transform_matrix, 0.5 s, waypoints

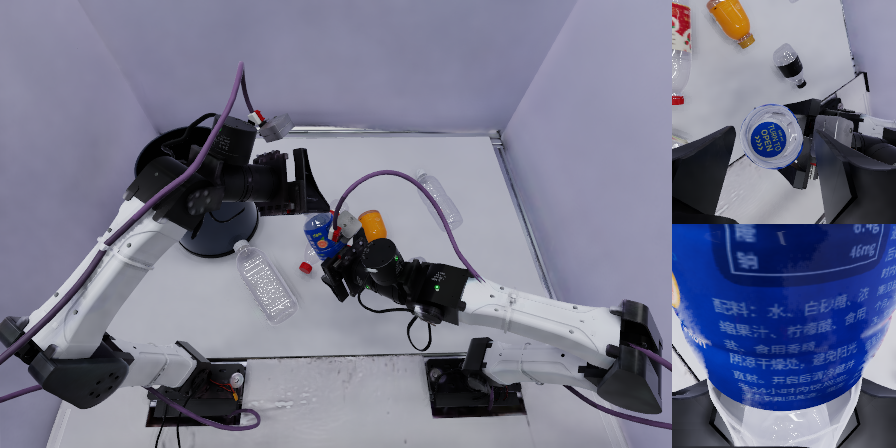R 187 0 194, 56 67 -49, 74 -66 -6, 54. L 243 44 343, 42 -68 -60, -34 -73 60, 64. Camera -110 9 856, 52 -2 -85, -2 -100 1
right matrix: 0.370 0.744 0.556 0.187 0.332 -0.665 0.669 0.000 0.868 -0.062 -0.493 0.194; gripper: 0.054
left matrix: 0.845 -0.336 0.416 0.243 0.046 -0.729 -0.683 0.044 0.532 0.596 -0.601 0.343; gripper: 0.064

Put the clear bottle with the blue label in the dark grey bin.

right matrix: 0.371 0.744 0.556 0.187 0.334 -0.665 0.668 0.000 0.866 -0.062 -0.496 0.193; gripper: 0.013
left matrix: 0.844 -0.340 0.414 0.245 0.044 -0.727 -0.685 0.043 0.534 0.597 -0.599 0.341
